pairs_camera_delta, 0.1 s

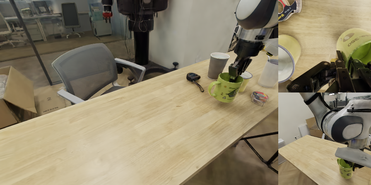R 393 -51 571, 3 82 58, -82 35 -45, 6. Camera 415, -4 -82 -58

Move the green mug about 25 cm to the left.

position x=-1 y=-1 z=-1 rotation rx=-0.2 ry=+0.1 rz=-0.2 grip=-6
